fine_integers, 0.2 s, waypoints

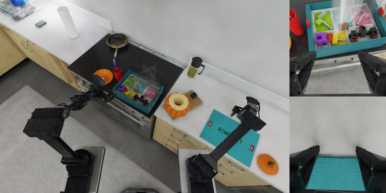R 386 -696 13, 13 -7 -99, -54 -84 -1, 67. L 427 208 250, 61 -51 -60, -64 -77 0, 78. Camera -99 -23 1082, 51 2 -86, 5 -100 1
38623,-69582,1253,29753,-8751,2247,6678,42687,20774,25025,24122,-8684,12046,7800

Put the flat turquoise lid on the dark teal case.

38345,-69599,674,29868,-8532,2074,6806,42717,20683,25017,24084,-8715,11981,7800
